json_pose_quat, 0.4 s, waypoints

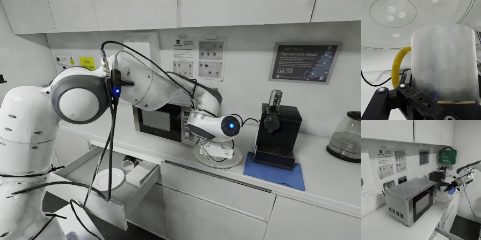R 720 -113 125, 57 59 -58, -63 76 15, 81. Camera 38 -539 580, 67 61 -42, 67 -74 -1
{"arm": {"position": [0.720, -0.113, 0.125], "rotation": [0.403, -0.269, 0.847, 0.219], "gripper": 0.081}}

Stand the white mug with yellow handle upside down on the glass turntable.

{"arm": {"position": [0.786, -0.144, 0.121], "rotation": [0.468, -0.277, 0.822, 0.167], "gripper": 0.041}}
